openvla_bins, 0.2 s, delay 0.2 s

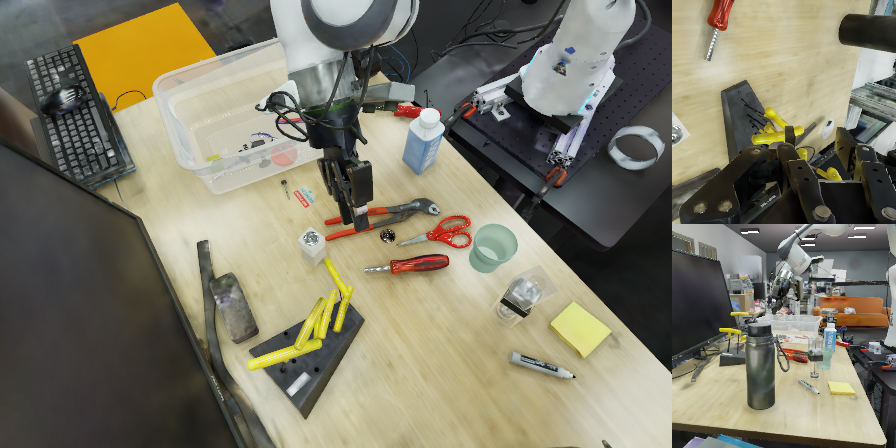R 28 -7 629, 24 92 31, 38 20 -90, 40. Camera 786, -2 -47 -88

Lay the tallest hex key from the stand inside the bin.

116 129 119 108 122 127 116
